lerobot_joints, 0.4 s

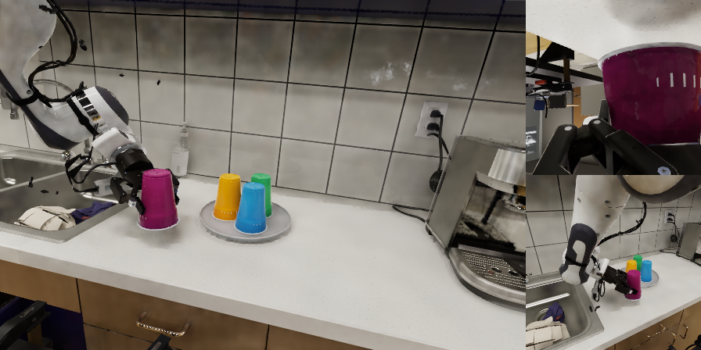R joints 47 49 -28 -98 -16 92 144, 467 43 218, -44 -77 -47, 87 -49 0, 76. Camera -15 -265 476, 94 16 -29, 20 -98 9
{"j1.pos": 47.5, "j2.pos": 49.1, "j3.pos": -27.9, "j4.pos": -98.1, "j5.pos": -16.4, "j6.pos": 92.3, "j7.pos": 144.2, "grip.pos": 88}

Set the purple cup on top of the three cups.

{"j1.pos": 45.2, "j2.pos": 46.2, "j3.pos": -31.8, "j4.pos": -94.0, "j5.pos": -21.9, "j6.pos": 90.8, "j7.pos": 135.6, "grip.pos": 87}
